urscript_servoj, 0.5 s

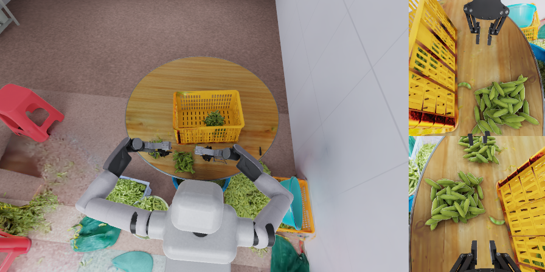R joints 48 35 -58 -103 5 43 46, 454 30 143, 32 57 -76, 94 -7 34, 18. L joints -33 68 41 -98 -17 7 -57, 457 229 146, 33 -57 -75, -93 -7 -35, 18. Camera -107 -1 1309, 51 2 -86, 9 -100 2
servoj([0.8371, 0.6078, -1.0107, -1.7955, 0.0920, 0.7473, 0.8112]) # right
rq_move(190) # right
servoj([-0.5804, 1.1901, 0.7126, -1.7062, -0.2924, 0.1228, -1.0001]) # left
rq_move(189) # left

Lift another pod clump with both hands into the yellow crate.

servoj([0.8006, 0.5850, -1.0298, -1.7720, 0.0813, 0.7297, 0.7786]) # right
rq_move(191) # right
servoj([-0.5378, 1.1995, 0.7272, -1.6814, -0.2900, 0.0750, -0.9740]) # left
rq_move(191) # left
